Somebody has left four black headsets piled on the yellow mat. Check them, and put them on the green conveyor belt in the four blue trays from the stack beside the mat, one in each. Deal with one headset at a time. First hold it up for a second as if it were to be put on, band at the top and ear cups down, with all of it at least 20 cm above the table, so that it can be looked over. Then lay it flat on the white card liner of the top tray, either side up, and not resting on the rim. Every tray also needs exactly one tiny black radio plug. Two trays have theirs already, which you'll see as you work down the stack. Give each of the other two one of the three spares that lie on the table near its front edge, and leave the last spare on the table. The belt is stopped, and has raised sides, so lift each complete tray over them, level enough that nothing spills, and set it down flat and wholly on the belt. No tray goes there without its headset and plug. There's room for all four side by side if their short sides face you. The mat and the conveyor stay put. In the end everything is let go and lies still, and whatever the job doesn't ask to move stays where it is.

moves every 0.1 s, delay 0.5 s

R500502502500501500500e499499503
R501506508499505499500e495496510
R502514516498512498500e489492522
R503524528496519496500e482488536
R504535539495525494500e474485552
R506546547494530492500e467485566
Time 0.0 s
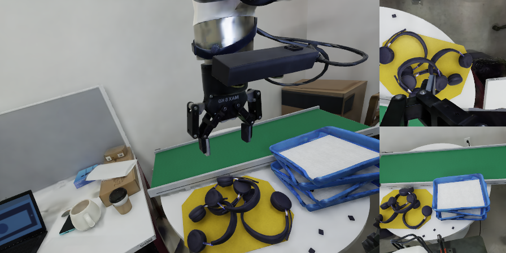C523 R506548320487599498408487463089e589451233

R507555553494534490500e461487578
R509563556494537489500e457492585
R512570556495538488500e454499589
R515576553496538487500e454507589
R519578549497537487500e455514586
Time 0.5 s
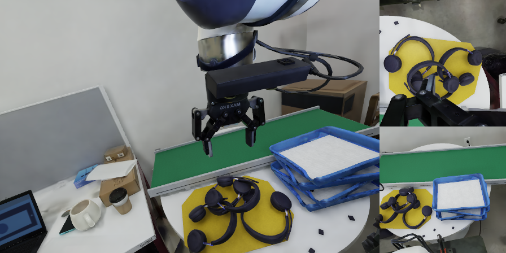C523 R508554326490599497403489480089e585449240

R521577544498534487500e458520580
R521572537500531488500e463523571
R519563531501526489500e468524560
R515550524501521491500e474522547
R510534519501514493500e482517533
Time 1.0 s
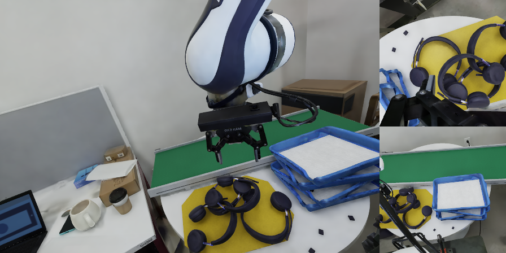C523 R516577342501600493403503526089e573447265

R504518515502509496500e489510519
R500506511502505498500
R498500509502502499500
R498498507
R499498506
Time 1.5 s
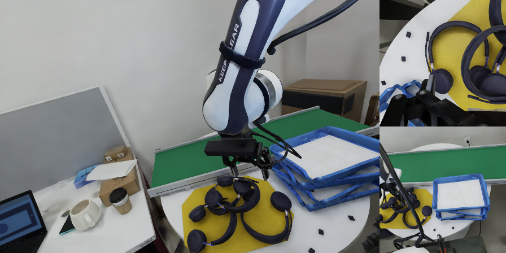C523 R525601352511599488419516557089e562453287

R500499505
R500499504
R500500503
hold
hold
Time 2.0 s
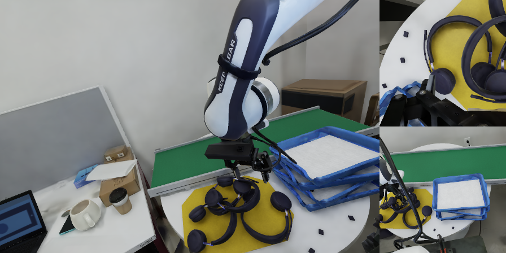C523 R525604354513598488422517561089e560455291

hold
hold
hold
hold
hold
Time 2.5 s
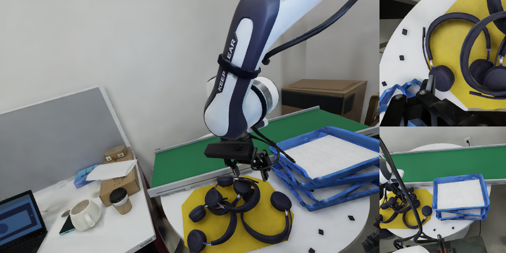C523 R525604355513599489423517561089e559455291

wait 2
R501514498500500500460
R501527497500500500460
R502537495500500501460
R503532495499500500464
R504529495499500500474
R503523496500501500485
R502519498500500501495
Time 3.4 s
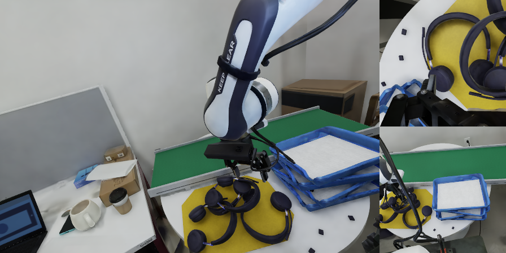C523 R525605355513599489423517561081e559456292

R502517498
R502514498
R502512499
R502510499
R502510499
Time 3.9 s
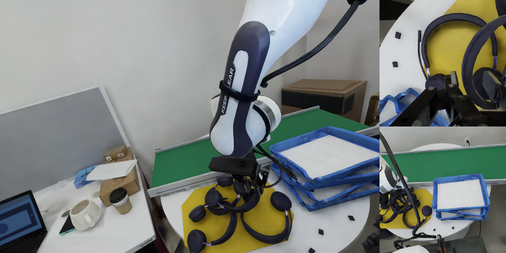C523 R526616354513598489423517561039e555460299

R502510500
R502508500
R501505500
R501503501
hold
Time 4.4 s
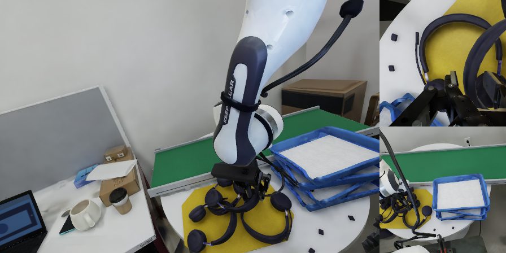C523 R526622353513599489423517561040e553463302

hold
hold
hold
hold
R501500500500500500461
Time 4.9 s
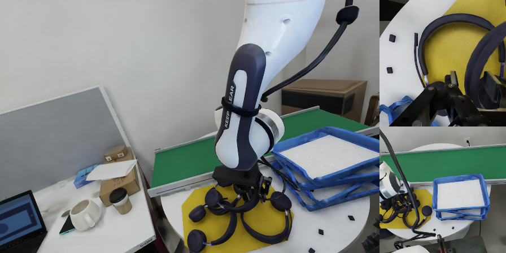C523 R527624353513599489423517561040e552464303

R501500500500500500461
R500500499500500500463
R500500499500500500474
R500500499500500500484
R500499499500500500488
R500499499500501500488
R500499499500501500488
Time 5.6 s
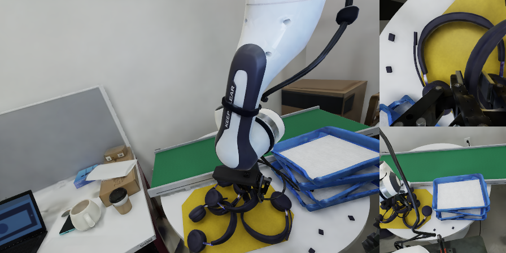C523 R527624353513599489423517561022e552464303

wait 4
R503476498499500499490
R506452498499499498490
R518433496496498493490
R529418494494496489490
R526434494495496491490
R534437493494494489490
R542440490491492485490
R552438488488490481490
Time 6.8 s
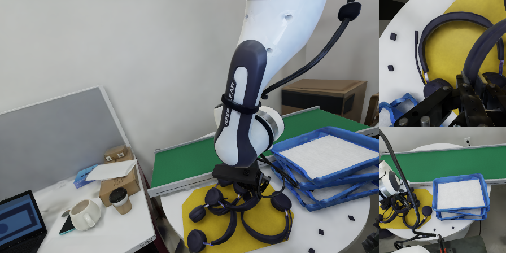C523 R527621353514598488423518561013e554463301

R555433491487489480490
R554432494487489479490
R553434496486489479490
R549440499486490478490
R546445503485491478490
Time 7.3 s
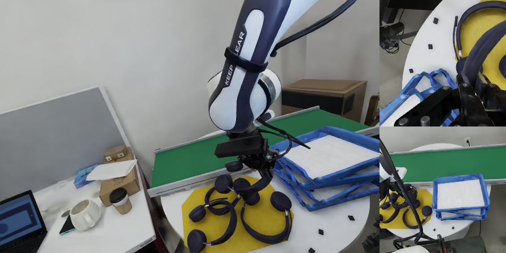C523 R540599351530594481424535555012e562454289

R541452508486493477490
R538457513485494476490
R535462517485495474490
R533466520485496473490
R531468521485496473490
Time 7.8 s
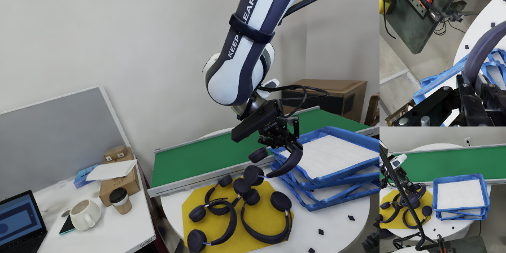C523 R560578349557578473434563541012e565451284

R530467522484497473490
R529466522484497473490
R529465522484497473490
R529464522485498473490
R528463521485498473490
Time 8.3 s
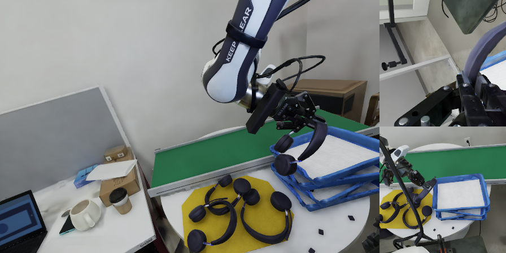C523 R577563353579552469456585529012e562454289

R517472516488499480490
R506481510491500488490
R497487506493501495490
R493488504495501498490
R493488503495501499490
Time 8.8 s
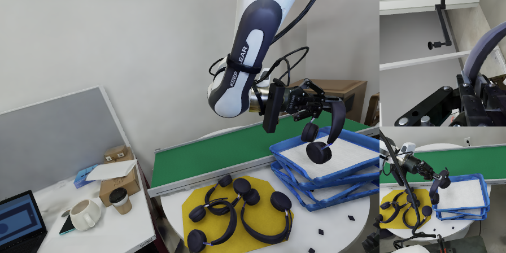C523 R591552360593518467487598515012e556460299

R494488502495501499490
R495491502496501499490
R497496501
hold
hold
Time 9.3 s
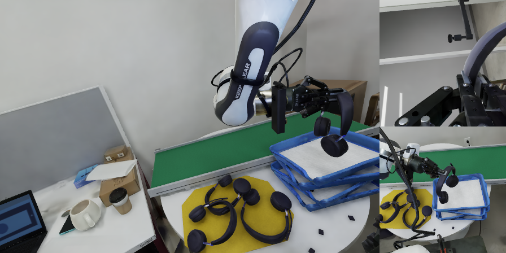C523 R595549362595504468499600510012e554464304

R501502499
hold
hold
hold
hold
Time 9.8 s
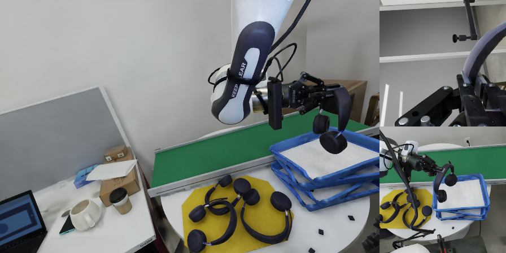C523 R594546363594502467500600506012e553465304

hold
hold
hold
hold
hold
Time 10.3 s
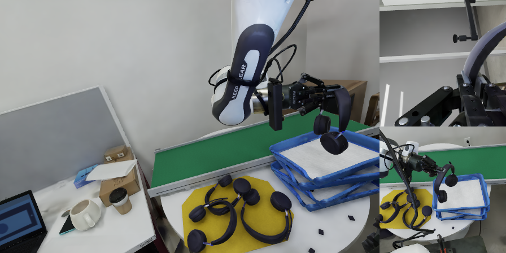C523 R594546363594501467501600505012e552465304

hold
hold
hold
hold
R506510505499500508490
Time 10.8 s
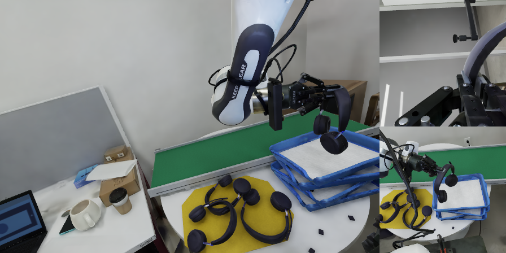C523 R594546363594501467501600506012e552465304

R512520511498499516490
R519529517497499524490
R524533521496498528490
R525533521496498530490
R524534520496498530490
R523534519496497530490
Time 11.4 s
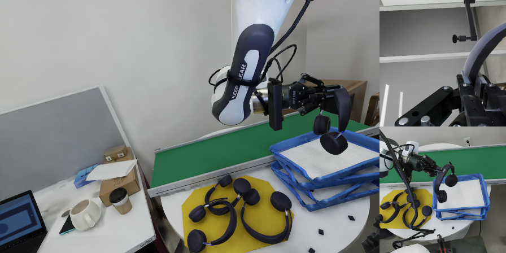C523 R594547363594503467499600505012e553465304

R522535518496497530490
R521535517496496529490
R520535516496496529490
R517534515497495529490
R515532514498494529490
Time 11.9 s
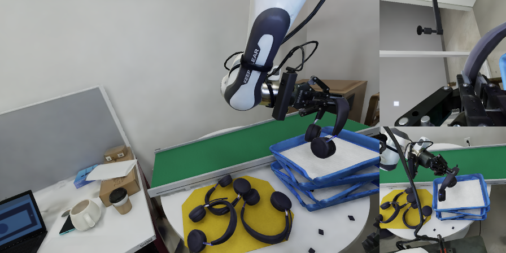C523 R602559371589530466468595501012e560462304

R512529511500493528490
R509527509502493528490
R506524505504492528490
R503522502505491528490
R502520499507491527490
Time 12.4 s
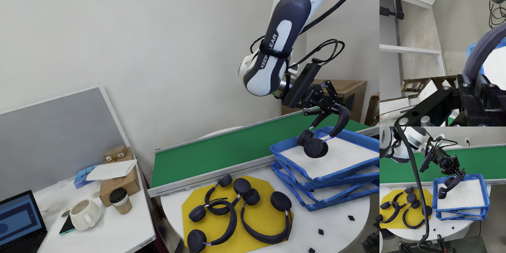C523 R609571378574557466438578495012e568461305

R500518497508491527490
R499518496508490527490
R499517496509490527490
R499517496509490526490
R499517496509491526490
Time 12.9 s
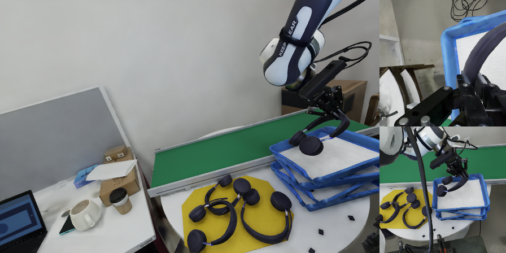C523 R613580383555578470417556492012e575459304

R498521497509491524490
R497526498509492522490
R498533499508493518490
R498538500507494516490
R499533501505495510490
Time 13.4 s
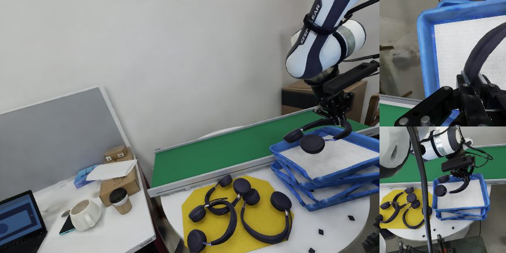C523 R614588383525595483404523487012e582456299

R500533502503496506490
R500531503503497502490
R499529503502498501490
R500526503
R501523503
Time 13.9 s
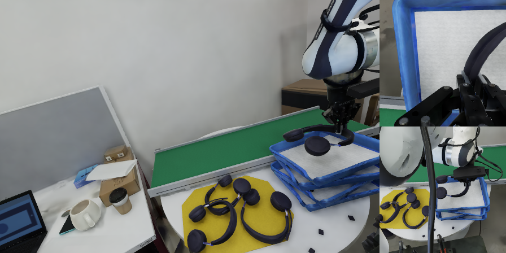C523 R614596382500600492402499481012e587457299

R502520503
R502518504
R502517504
R502516505
R502516505
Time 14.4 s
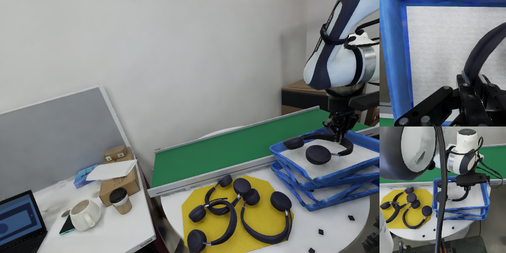C523 R613605382497600492402496479012e589460304

R503513505
R503511505
R503508505
R502507505
R502506505
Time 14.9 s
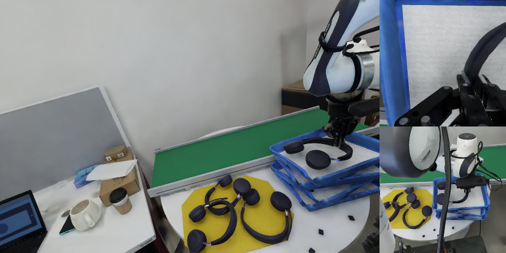C523 R613609382497600492402496479012e589462307

R502507504
R502506503
R501505502
R501503501
hold
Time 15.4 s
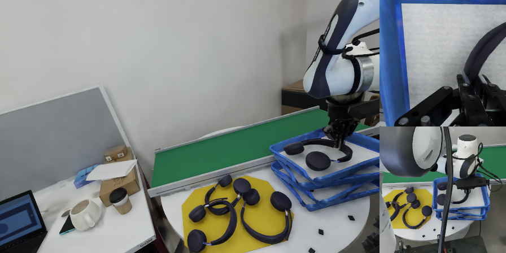C523 R613611382497600492402496479012e589463308

hold
hold
hold
hold
hold
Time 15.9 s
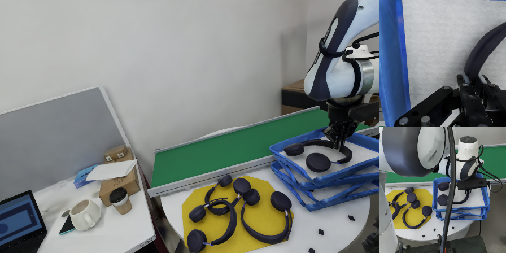C523 R614613383497600494403496478012e590464309

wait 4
R499498499500500501520
R499498499500500501520
R499498499500500501520
R500497499500500500511
R500480500
R501463501
R494450495
R487444488499499500500
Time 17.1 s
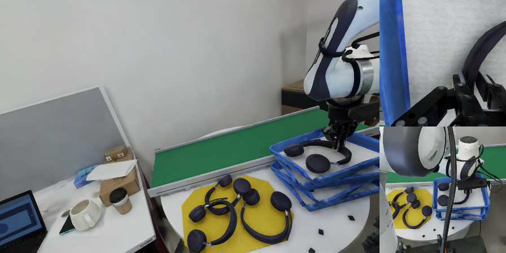C523 R614613383497600494403495478026e590464309

R476455477499497499500
R466470467499496499500
R464484463499496498500
R462494460498497498500
R463499460499498497500
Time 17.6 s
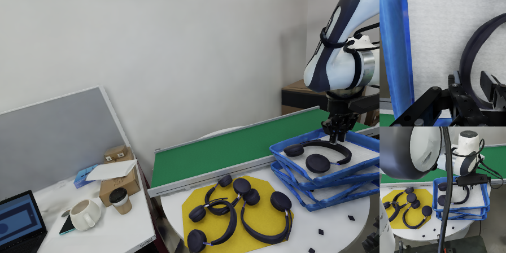C523 R613604385496600496403495478032e589461305

R462500462500498497500
R472500470501499497500
R471500471502499497500
R470500470502498497500
R466500468502498497500
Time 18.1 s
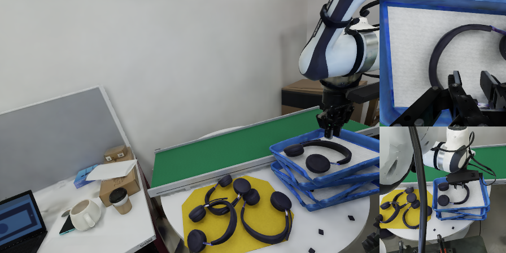C523 R602595377495600495404494472032e585453293

R472500473502499497500
R470499472502499497500
R469499471503498497500
R465500469503498497500
R472499474503499498500
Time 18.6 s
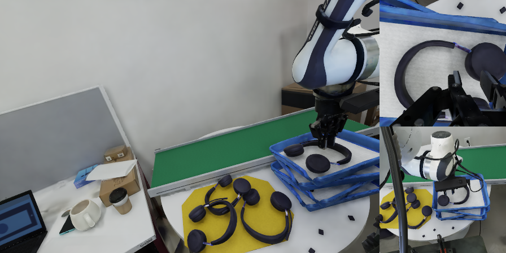C523 R590595367496600494405494468032e582450285

R471499473503499498500
R470499472503498498500
R465500469503498498500
R470499474502499498500
R469500473502499498500
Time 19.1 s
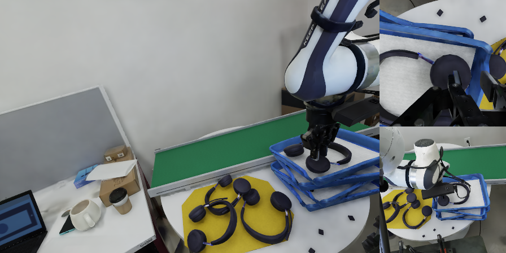C523 R577596358497600495407495464032e579448278

R468501473503499499500
R464503470503499499500
R473502476
R475508474503500500500
R477515473503500500500
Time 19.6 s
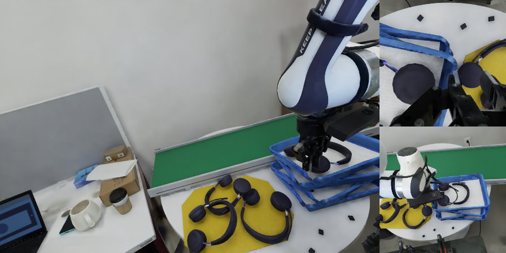C523 R566597348498600496409497459032e576447272

R479517474
R483526474502500500500
R487535475501500500500
R491539477
R495546479500500500500
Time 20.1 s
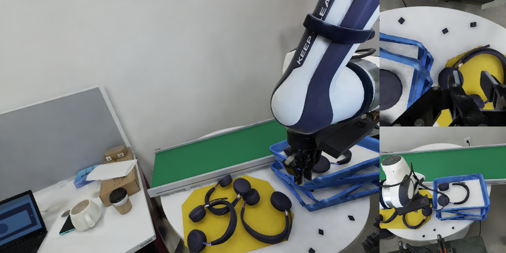C523 R556599340499600497411498455032e574446268

R498550480
R500552481499500501500
R500545484
R500542486
R500537490
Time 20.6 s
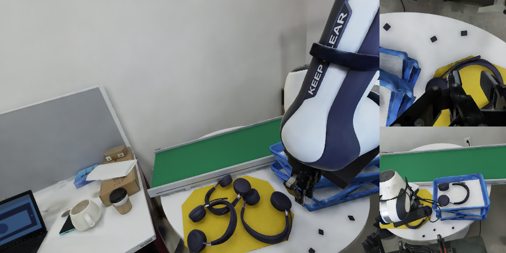C523 R552607331500600500412500453032e572448273

R500533493
R500529495500501499500
R501525496
R501522497
R501519498
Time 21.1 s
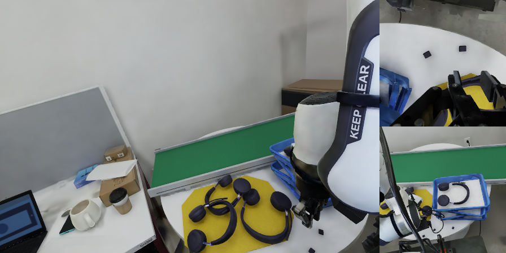C523 R553620325499600500413499451032e568454292

R501517498e475520517
R501516498501501499500e475520515
R501516497
R500514497
R500511498
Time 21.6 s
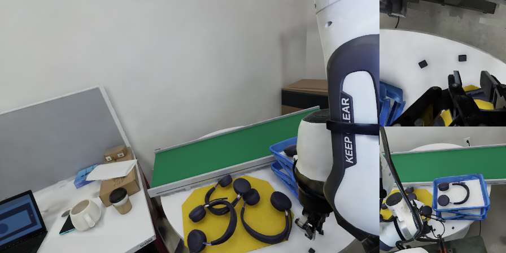C523 R553628322499600500413499450032e561460302

R500508500
R500506501
R500505501
R499504500
R499504499
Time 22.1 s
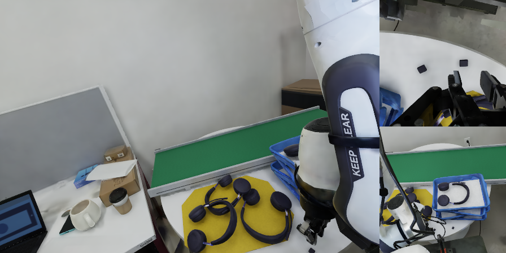C523 R553632321499600500413499450032e556465305

R499502499
hold
hold
hold
hold
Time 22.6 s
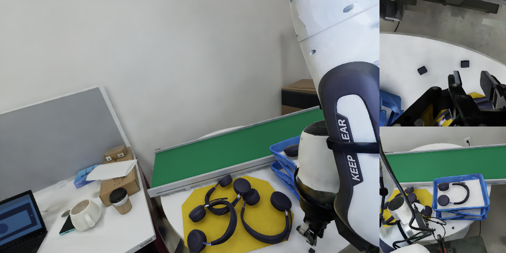C523 R554633322500600501413500451032e554466307

R500509500
R499517501500501500500
R499523500
R500521500
R499521499
R498519500
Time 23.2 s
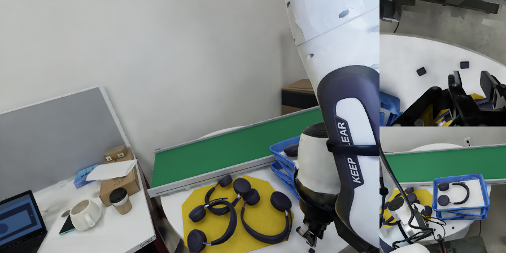C523 R553634322500600500413500451032e552468308

R497517500
R497515500
R497514500
R497514500
R497514500
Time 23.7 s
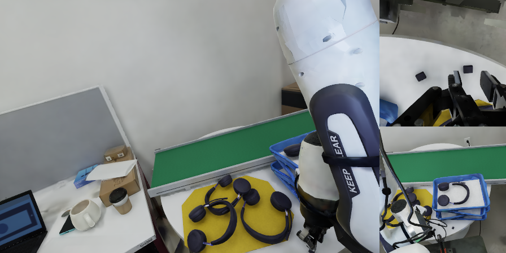C523 R554639322500600500413500452032e549473312

R497511500
R498508500
R498505500
R498503500
R498502499
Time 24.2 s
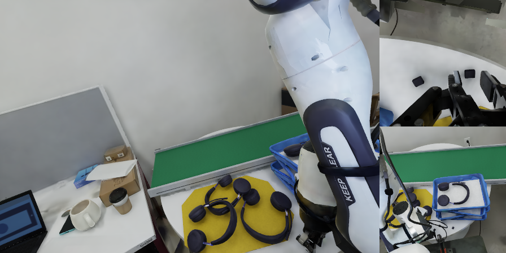C523 R554643322499600500413500451032e546479316

R498501499
R498501499
hold
hold
hold
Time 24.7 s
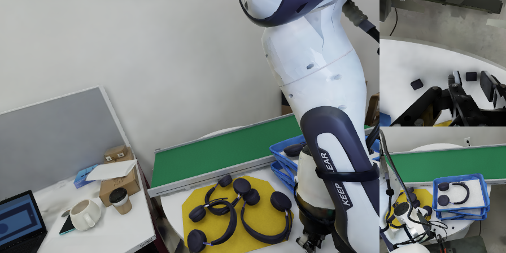C523 R554645322500600500413500451032e545481317

hold
hold
R501500500500500500468
R501500500500500500468
R501500500500500500471
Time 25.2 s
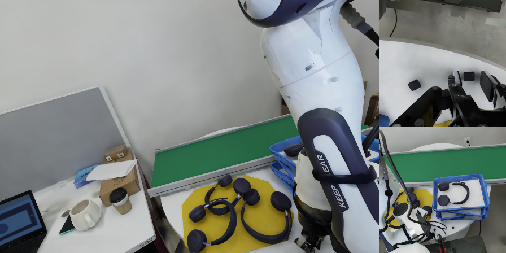C523 R553646322500600500412500453032e544482317

R500500500500500500482
R500500500500500500492
hold
hold
hold
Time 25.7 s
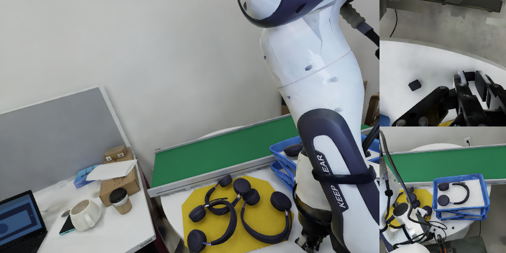C523 R553646322500600500412500453014e544482317

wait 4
R499479503
R498459505
R497440508
R498424509
R498415511499502500500
R499412511499504500500
R499412512499506500500
R503414514499507498500e540447379
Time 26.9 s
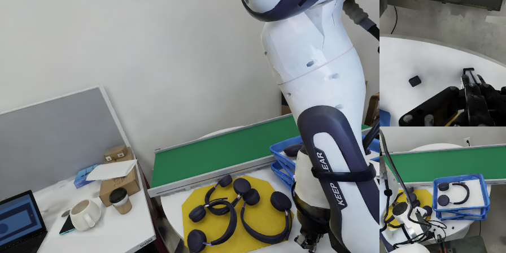C523 R552643323500600501412500453000e547478314

R505415516499509497500e519461376
R502414516498510496500e508472379
R502433510499507497500
R505455505501503497500
R508477498
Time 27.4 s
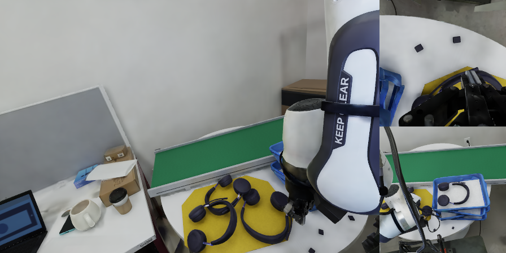C523 R548621329497600500410498456000e567455294

R509491495
R508497494
R507497495
R505496497
R503495498
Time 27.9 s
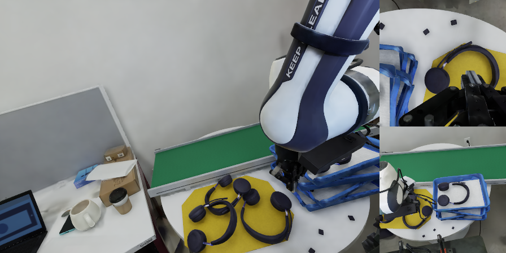C523 R546598336499600500406499465000e571446265

R501496499
R500497500
hold
hold
hold
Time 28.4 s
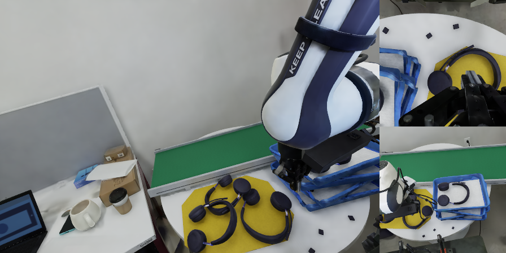C523 R548598334500600498406500465001e571446263

hold
hold
R501515496500499500532
R503529491500497501532
R504537489500496501529
